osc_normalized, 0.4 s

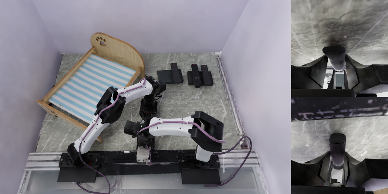R 118 -30 41, 0 0 -100, 5 100 0, 32. L 231 -37 17, -24 3 -97, -12 -99 0, 42. Camera -168 -15 958, 50 -1 -86, 1 -100 2

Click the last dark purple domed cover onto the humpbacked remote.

[0.006, 0.017, 0.023, 0.020, -0.004, 0.000, -0.06, 0.000, 0.000, 0.000, 0.000, 0.000, 0.000, 1.00]
